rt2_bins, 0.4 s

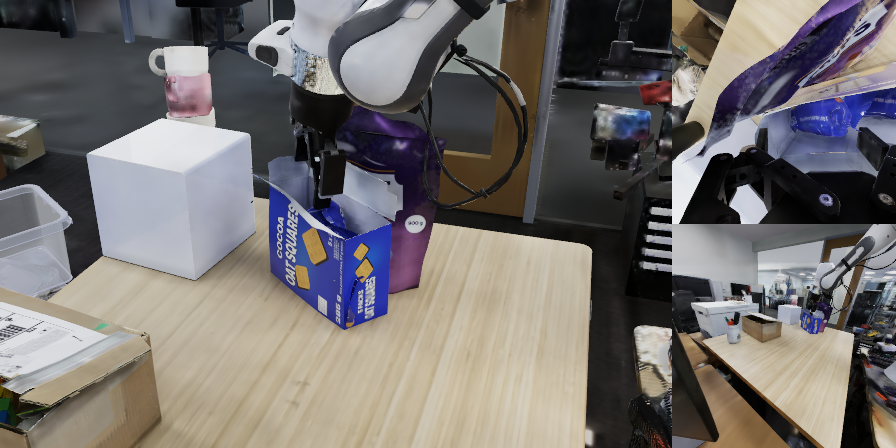R 567 -252 147, 19 -27 -95, -50 80 -32, 88. Camera 318 580 532, 22 -86 -46, -97 -25 0

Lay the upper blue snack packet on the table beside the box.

0 131 123 131 124 131 134 0
